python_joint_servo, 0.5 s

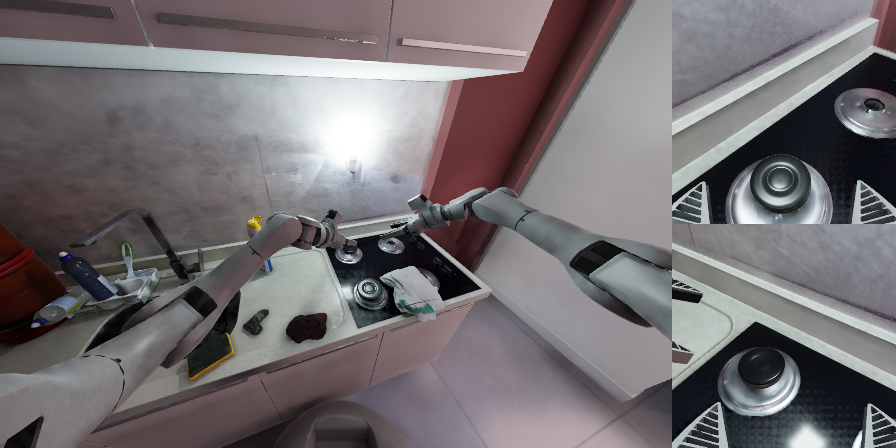R joints 6 -52 -54 -70 39 -30 50, 725 -206 190, 47 61 -64, 79 -61 0, 95. L joints 13 25 39 -97 -58 57 23, 712 -13 156, 70 -37 -62, -47 -88 0, 98. Base. Camera 54 26 660, 84 -1 -54, 0 -100 0
right.servo_j([0.113, -0.914, -0.934, -1.221, 0.687, -0.523, 0.864])
right.gripper.move(0.095)
left.servo_j([0.227, 0.428, 0.680, -1.701, -1.004, 0.991, 0.407])
left.gripper.move(0.098)
base.move(0.000, 0.000, 0.000)

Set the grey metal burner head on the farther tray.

right.gripper.move(0.097)
left.servo_j([0.228, 0.428, 0.680, -1.702, -1.010, 0.995, 0.411])
left.gripper.move(0.099)
